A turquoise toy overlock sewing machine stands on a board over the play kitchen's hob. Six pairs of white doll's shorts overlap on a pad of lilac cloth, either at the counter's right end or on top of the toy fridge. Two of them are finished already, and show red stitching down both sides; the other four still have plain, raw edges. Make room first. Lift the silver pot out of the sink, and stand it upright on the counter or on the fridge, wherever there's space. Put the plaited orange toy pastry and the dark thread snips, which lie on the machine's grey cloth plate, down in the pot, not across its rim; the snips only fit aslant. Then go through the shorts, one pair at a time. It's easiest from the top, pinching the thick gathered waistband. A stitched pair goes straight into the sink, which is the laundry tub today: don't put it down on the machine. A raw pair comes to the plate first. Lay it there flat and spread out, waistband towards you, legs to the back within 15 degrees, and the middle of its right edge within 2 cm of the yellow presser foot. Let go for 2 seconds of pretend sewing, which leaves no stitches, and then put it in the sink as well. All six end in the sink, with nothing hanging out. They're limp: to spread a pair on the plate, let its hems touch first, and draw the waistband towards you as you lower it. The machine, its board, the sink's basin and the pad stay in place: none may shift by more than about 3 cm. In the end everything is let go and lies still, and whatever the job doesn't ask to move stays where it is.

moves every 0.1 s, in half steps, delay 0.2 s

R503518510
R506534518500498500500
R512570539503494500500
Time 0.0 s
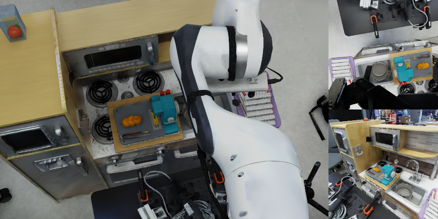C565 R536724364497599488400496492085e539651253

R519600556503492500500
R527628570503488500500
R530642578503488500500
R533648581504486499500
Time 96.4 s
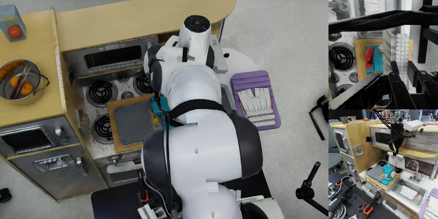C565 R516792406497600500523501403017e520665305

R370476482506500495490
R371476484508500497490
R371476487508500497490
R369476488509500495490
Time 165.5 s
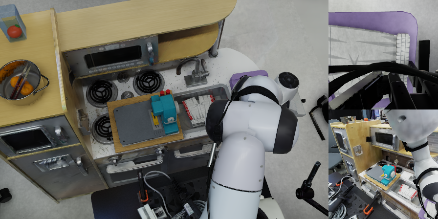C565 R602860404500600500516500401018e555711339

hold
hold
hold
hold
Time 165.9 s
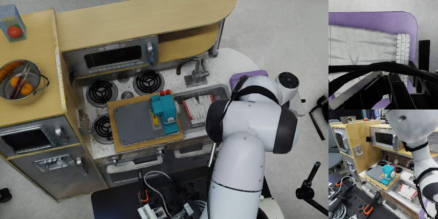C565 R602860403500600500516500401018e554710338

R502480496
R502458493
R505412486
R506370482
R503334475
R495312468
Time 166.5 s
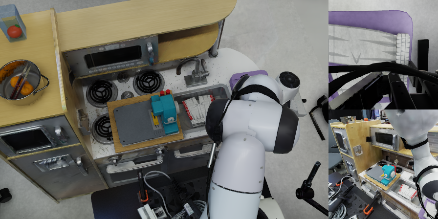C565 R602854403500600501516501401018e553704336

R459316474
R427326481
R387356494497498500490
R362380508
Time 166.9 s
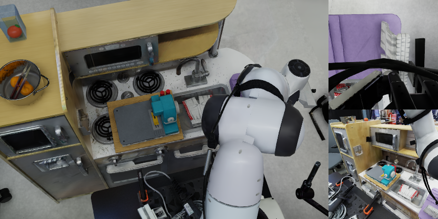C565 R600829401499600502517502401018e548688329

R351396514496498498490
R354404520
R362404521
R370404525498500497490
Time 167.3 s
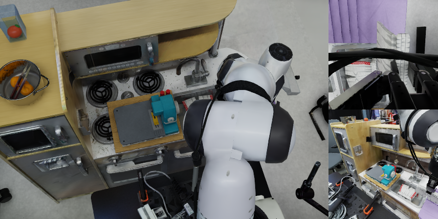C565 R576813405499600502520502402018e538675320

R373402525
R371404527
R368412519499502496490
R366420513
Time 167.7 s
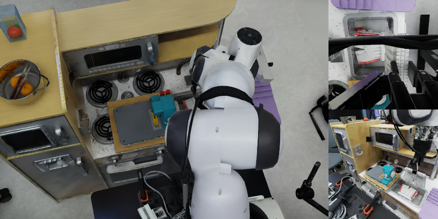C565 R553801409498600502521502402018e530669313

R367436502499500496490
R370450492
R371464481
R371474474501502494490
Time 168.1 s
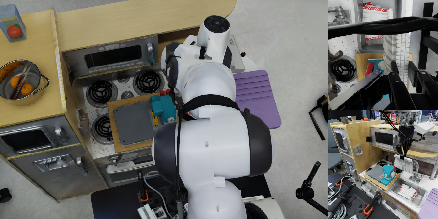C565 R529793410498600502523503403018e524665307

R370478469
R367480469502502496490
R367480472505502496490
R368480476505502496490
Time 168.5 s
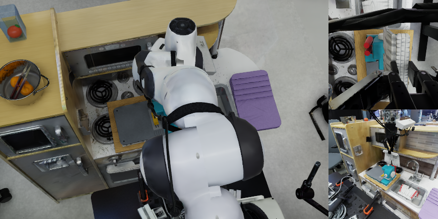C565 R507791404498600501525501403017e519663303

R369482478506502495490
R368482481506502495490
R372494488508500497490
R374504497508500497490
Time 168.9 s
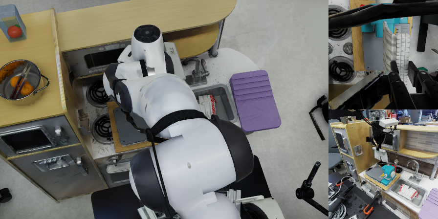C565 R484791397498600501526501404017e515663300

R418540525513500497490
R461576554520498497490
R501608576522498496490
R523624581520498497490
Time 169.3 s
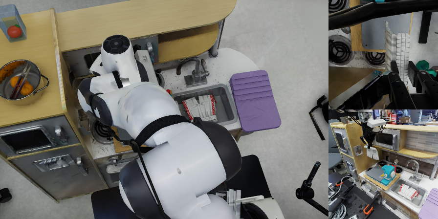C565 R468794393496600504529505404018e509665300

R527628580520496500490
R524626580520494502490
R524610550508496501490
R520594520500496500490
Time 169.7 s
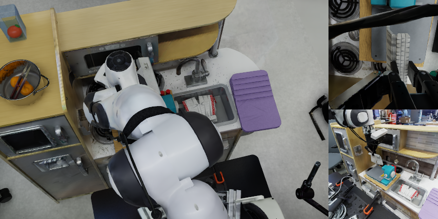C565 R472812401498599514531514406018e504672308

R515576493489498499490
R513562477484500499490
R514558469480500498490
R518560461478500497490
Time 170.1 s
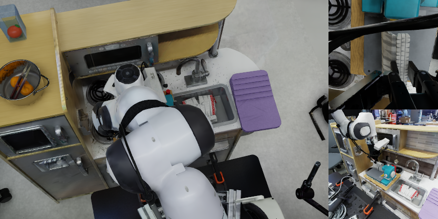C565 R477826397499599510533510406018e502679314

R517560466483500498490
R515558473490502500490
R511558479
R511556484
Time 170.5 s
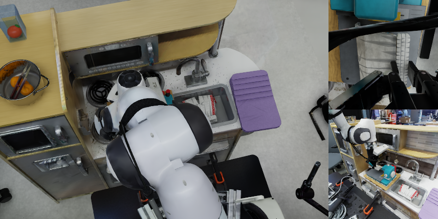C565 R480834389501600501533500406018e502681317

R508554494
R506550501
R501544512
R499540518
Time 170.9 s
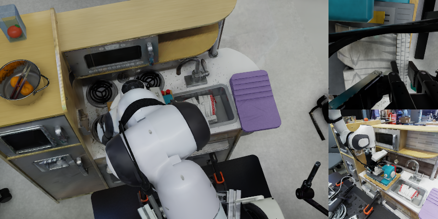C565 R482841384502600499533499406018e501684319

R496528524
R495518526
R492512529
R492508529
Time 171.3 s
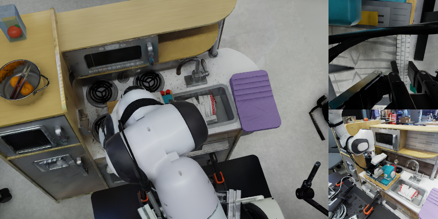C565 R482845382502600499533499406018e500687320

R492508529
R492508529
R494508528
R496508521
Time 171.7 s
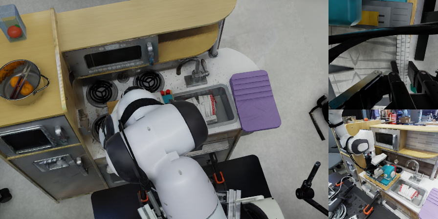C565 R482846383501600500533499405018e500687321

R497506512
R496504505
hold
R498498497
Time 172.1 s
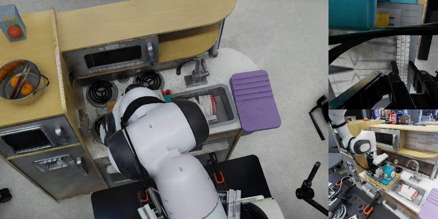C565 R482847386500600501532500405018e501689322

R499498496
R501498494
R501498494
R501498494
R502498496
R502498496
R502498496
R502498496
R502498496
R502498496
R502498496
R502498496
R502498496
R502498496
R503498498500500500525
R503498498500500500525
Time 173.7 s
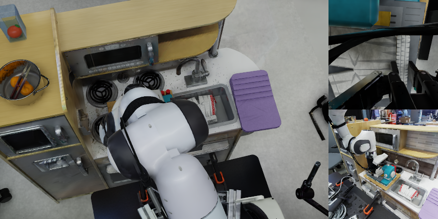C565 R481847386500600501533501405017e501689322

R503498498500500500525
R502498499500500500516
R500486503500500500507
R496474505
